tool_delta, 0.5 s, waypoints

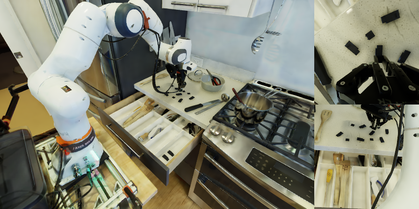R 156 588 921, 1 100 1, -21 0 98, 17. Camera 638, -1 62 79, 100 1 0

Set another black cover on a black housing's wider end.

R496510507500501499483
